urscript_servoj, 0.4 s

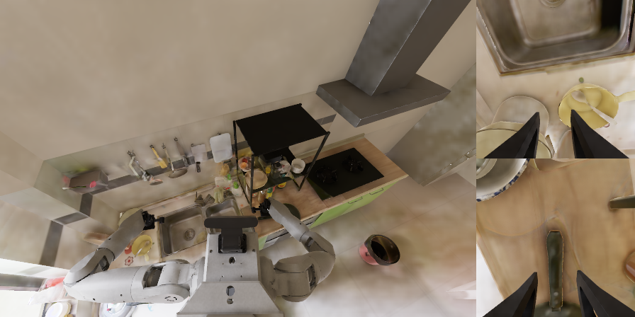R joints -21 -42 50 89 27 -25 67, 484 -199 110, -1 17 -98, 100 10 1, 40. L joints -17 82 -18 -90 -5 13 53, 378 628 198, 1 7 -100, -99 -16 -2, 31. Camera -57 -39 1540, 62 1 -79, -1 -100 -3
servoj([-0.3614, -0.7356, 0.8680, 1.5518, 0.4733, -0.4301, 1.1748]) # right
rq_move(143) # right
servoj([-0.3004, 1.4378, -0.3158, -1.5706, -0.0855, 0.2199, 0.9304]) # left
rq_move(166) # left

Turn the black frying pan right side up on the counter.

servoj([-0.3636, -0.7342, 0.8702, 1.5516, 0.4757, -0.4263, 1.1774]) # right
rq_move(144) # right
servoj([-0.4625, 1.5788, -0.3147, -1.5926, 0.1913, 0.3023, 0.7168]) # left
rq_move(164) # left
